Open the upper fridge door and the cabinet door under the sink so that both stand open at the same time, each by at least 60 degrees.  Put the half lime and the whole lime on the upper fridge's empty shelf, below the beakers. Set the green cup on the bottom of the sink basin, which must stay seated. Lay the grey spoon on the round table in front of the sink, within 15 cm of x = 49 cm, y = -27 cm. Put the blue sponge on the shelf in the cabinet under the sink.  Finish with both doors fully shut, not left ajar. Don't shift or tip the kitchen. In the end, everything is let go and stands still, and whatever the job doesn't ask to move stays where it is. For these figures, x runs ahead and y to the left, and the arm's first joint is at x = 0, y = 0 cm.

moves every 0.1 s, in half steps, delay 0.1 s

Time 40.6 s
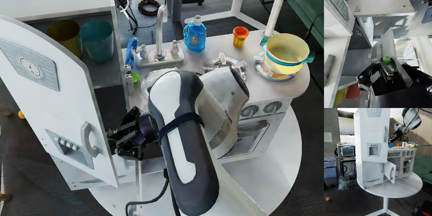C553 R463667348422563498501498400032e520610230

R442502427505522504490
R446502429502528504490
R450504434502532504490
R455506438502534504490
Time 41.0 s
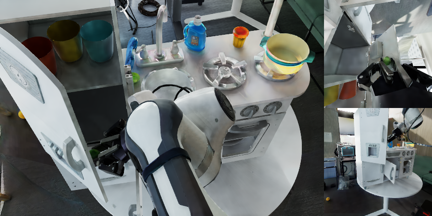C553 R452666340423563509488499401032e525610217

R458508443504534503490
R460508447504536503490
R460510451502536504490
R459510454502538504490
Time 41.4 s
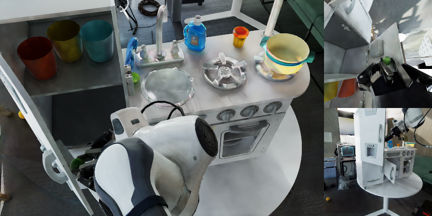C553 R446665334425563520474500403032e528611208

R457510459500538504490
R457510462500538504490
R459510467500536504490
R462510473500536504490
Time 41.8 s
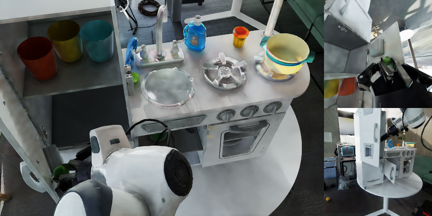C553 R437664330430563533458501409032e528612201

R467510477500534504490
R472512481500532504490
R476512486500530504490
R483512489502528504490
